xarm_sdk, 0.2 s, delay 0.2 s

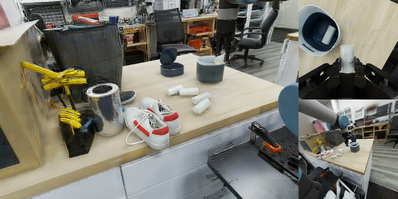R 510 -42 149, 0 0 -100, -95 -31 0, 28. Camera -99 564 390, 82 -33 -47, -41 -91 -7
arm.set_servo_cartesian([510.4, -42.3, 148.8, -179.8, -0.1, -71.7])
arm.set_gripper_position(280)

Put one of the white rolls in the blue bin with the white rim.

arm.set_servo_cartesian([621.7, -77.8, 150.6, -180.0, 0.0, -71.7])
arm.set_gripper_position(0)
